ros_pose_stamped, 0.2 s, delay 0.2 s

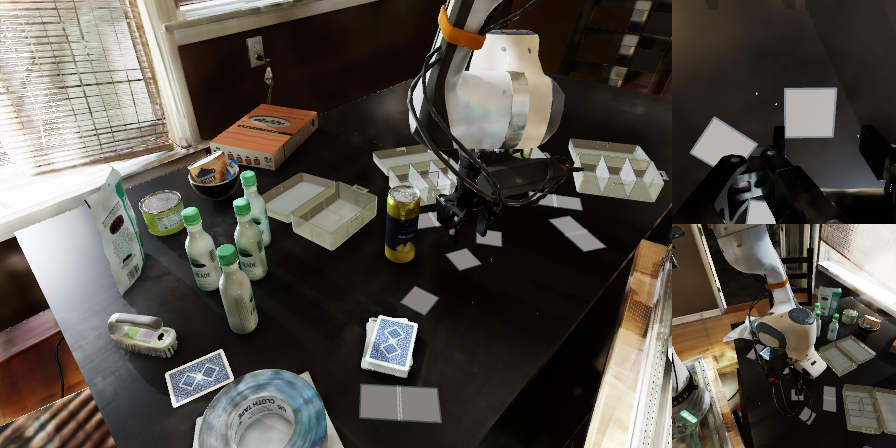R 373 -120 62, 1 1 -100, 54 84 1, 58. Camera 195 495 546, 49 -63 -60, -80 -60 -3
pose: {position: {x: 0.3734, y: -0.1198, z: 0.0623}, orientation: {x: 0.284, y: 0.959, z: 0.006, w: 0.002}}
gripper: {position: 0.0581}

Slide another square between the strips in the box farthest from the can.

pose: {position: {x: 0.3753, y: -0.1160, z: 0.0567}, orientation: {x: 0.289, y: 0.957, z: -0.001, w: 0.001}}
gripper: {position: 0.0583}
